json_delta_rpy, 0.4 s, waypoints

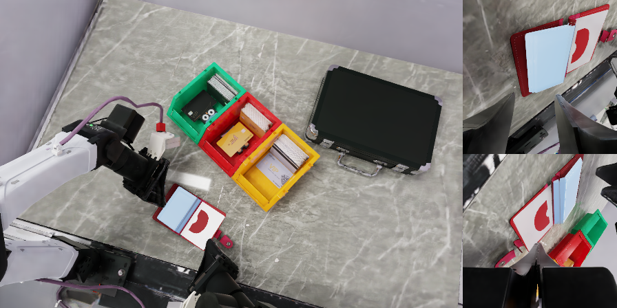R 110 41 47, 36 68 -64, 28 58 77, 0. L 190 192 48, -9 -56 -82, -24 -79 57, 49. Camera 143 -4 766, 26 7 -96, 27 -96 0

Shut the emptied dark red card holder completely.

{"right": {"position": {"x": -5.0, "y": 5.9, "z": -12.1}, "rotation": {"roll": 1.5, "pitch": 0.0, "yaw": 1.0}}, "left": {"position": {"x": -3.4, "y": 0.9, "z": -0.7}, "rotation": {"roll": -0.4, "pitch": 0.7, "yaw": 0.1}, "grip": 0.59}}
